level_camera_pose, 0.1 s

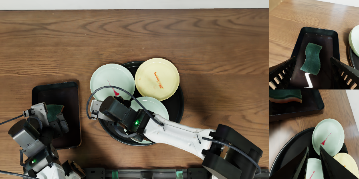R -94 802 216, -44 77 46, 24 -40 89, 29. L -315 794 174, -20 69 70, 96 -1 28, 87. Camera 894, -1 94 34, 100 1 0
R477701304456577546524460589029 L421699294480569570596499528087

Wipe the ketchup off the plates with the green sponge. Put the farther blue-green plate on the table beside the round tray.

R476700304456577546524460589029 L421699294480569570596499528086
